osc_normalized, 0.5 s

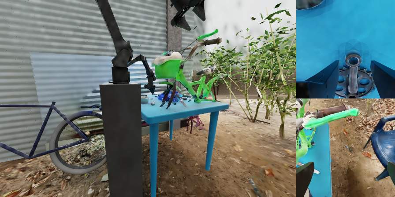R 348 -211 458, 76 0 -65, -1 -100 0, 86. L 390 485 41, 15 -13 -98, 57 82 -2, 38. Camera -13 -641 205, 29 94 -19, 96 -29 0

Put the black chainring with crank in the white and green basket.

[0.000, 0.000, 0.000, 0.000, 0.000, 0.000, -1.00, 0.004, -0.005, -0.048, 0.000, 0.000, 0.000, 0.11]
